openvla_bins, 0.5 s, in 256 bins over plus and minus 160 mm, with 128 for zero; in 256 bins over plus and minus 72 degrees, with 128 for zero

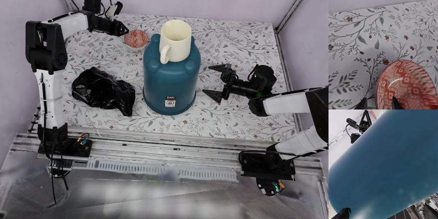R 171 -114 736, -94 -27 22, -13 86 49, 94. L -196 -389 938, 63 -11 77, 73 41 -55, 30. Camera 768, 2 -42 -91

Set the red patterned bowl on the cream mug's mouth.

128 128 128 128 128 128 254 143 131 152 128 128 128 79
